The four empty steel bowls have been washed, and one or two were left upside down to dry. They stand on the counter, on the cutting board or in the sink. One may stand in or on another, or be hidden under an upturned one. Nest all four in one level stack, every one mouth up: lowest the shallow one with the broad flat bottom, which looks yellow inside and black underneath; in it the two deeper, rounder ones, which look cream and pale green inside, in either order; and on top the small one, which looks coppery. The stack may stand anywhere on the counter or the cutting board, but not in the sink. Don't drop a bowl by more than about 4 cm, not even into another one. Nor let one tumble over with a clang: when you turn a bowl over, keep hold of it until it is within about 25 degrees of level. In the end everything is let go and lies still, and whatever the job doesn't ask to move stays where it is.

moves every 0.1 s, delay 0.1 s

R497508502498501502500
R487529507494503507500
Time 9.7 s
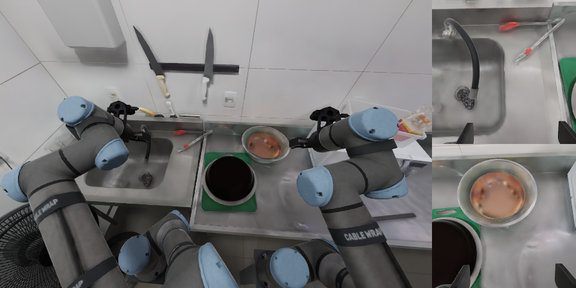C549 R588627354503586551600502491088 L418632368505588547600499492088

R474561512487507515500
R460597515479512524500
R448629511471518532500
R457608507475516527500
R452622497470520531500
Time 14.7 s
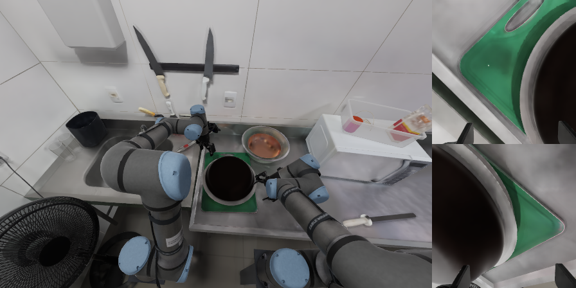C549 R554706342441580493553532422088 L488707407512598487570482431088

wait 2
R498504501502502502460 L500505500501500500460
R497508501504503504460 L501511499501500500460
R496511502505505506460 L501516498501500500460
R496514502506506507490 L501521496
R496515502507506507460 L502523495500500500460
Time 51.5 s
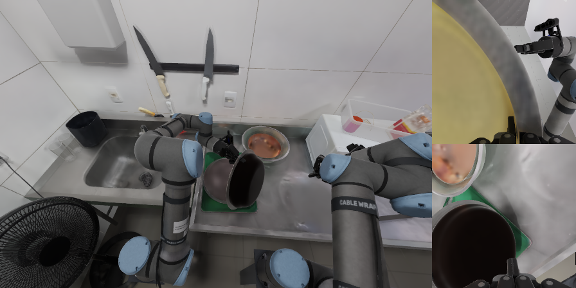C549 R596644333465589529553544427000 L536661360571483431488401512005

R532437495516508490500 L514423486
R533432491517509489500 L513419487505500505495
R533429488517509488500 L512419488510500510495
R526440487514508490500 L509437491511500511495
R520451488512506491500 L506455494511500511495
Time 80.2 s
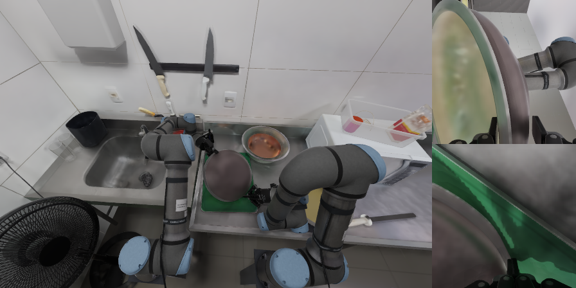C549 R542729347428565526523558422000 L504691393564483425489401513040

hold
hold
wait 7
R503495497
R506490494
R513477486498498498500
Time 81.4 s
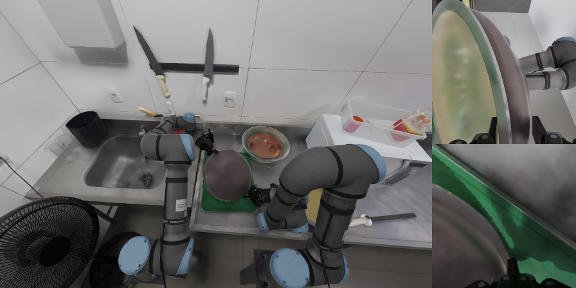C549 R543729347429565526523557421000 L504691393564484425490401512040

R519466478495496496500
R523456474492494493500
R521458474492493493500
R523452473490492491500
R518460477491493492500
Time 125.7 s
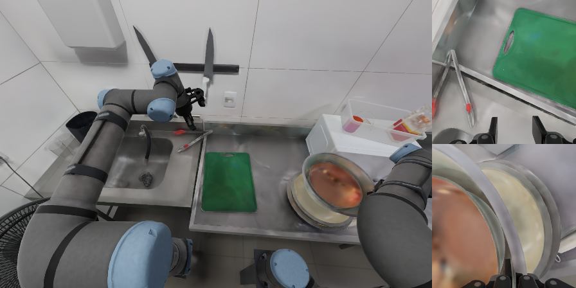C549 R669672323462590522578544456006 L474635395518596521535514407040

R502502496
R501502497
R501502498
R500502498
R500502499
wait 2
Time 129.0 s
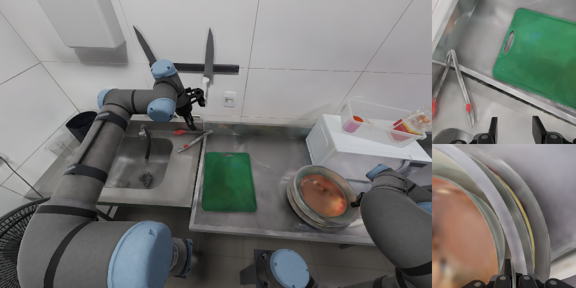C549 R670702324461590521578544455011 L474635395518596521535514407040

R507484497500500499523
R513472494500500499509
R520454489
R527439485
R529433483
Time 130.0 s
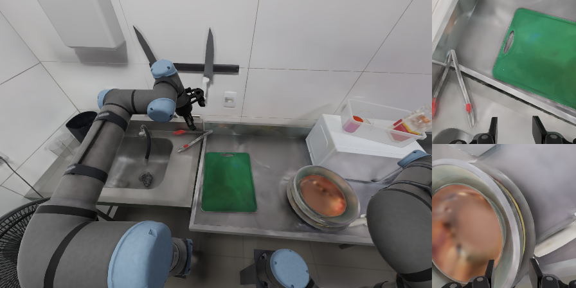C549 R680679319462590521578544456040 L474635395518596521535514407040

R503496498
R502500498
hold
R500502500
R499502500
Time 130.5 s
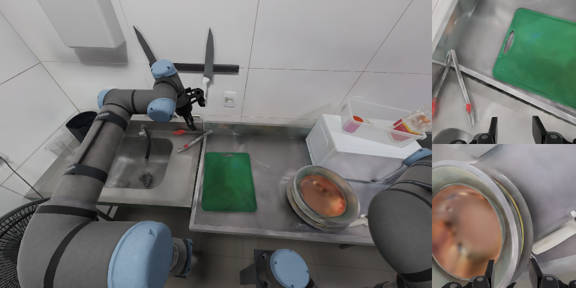C549 R681677318462590521578544456040 L474635395518596521535514407040

R499502501
R499502501
hold
hold
hold
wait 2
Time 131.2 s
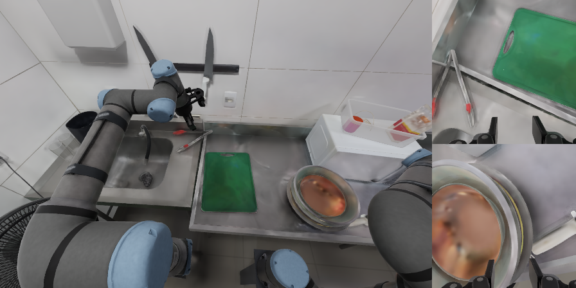C549 R681677318462590521578544455040 L474635395518596521535514407040

hold
hold
hold
hold
hold
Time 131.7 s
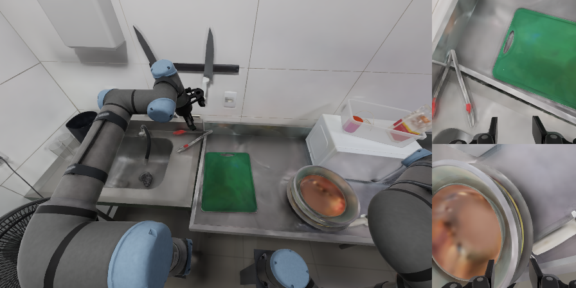C549 R681677318462590521578544455040 L474635395518596521535514407040

hold
hold
hold
hold
hold
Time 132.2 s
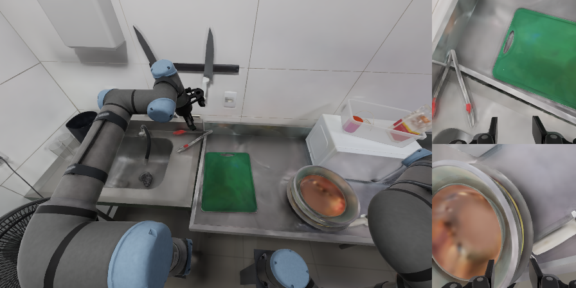C549 R681677318462590521578544455040 L474635395518596521535514407040

done
